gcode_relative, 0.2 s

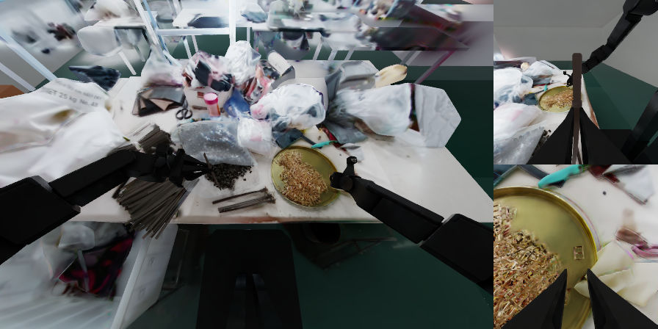R 479 -394 46, 55 -13 -83, -22 -98 1, 30. L 408 135 275, 0 -100 0, -100 0 0, 8. Base. Camera 216 24 639, 49 -1 -87, 0 -100 1

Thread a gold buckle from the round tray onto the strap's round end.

T1 G91 G1 X0.6 Y-1.0 Z0.4 A0.0 B-0.1 C-0.1 S30.8
T2 G91 G1 X0.0 Y0.0 Z0.0 A0.0 B0.0 C0.0 S0.0
